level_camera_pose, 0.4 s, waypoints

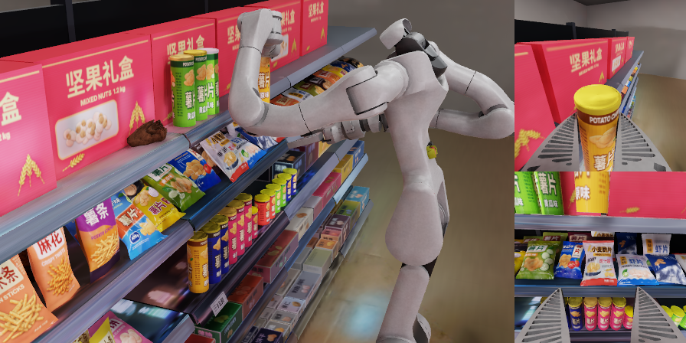R 135 621 2022, -87 34 36, 37 -3 93, 119. L 9 337 2043, -8 38 92, 100 0 9, 68. Camera 785, 0 34 94, 100 0 0
R534655755413534536537497593119 L502584761492538592600500509068

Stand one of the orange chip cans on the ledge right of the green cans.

L496577776478537590597500524062
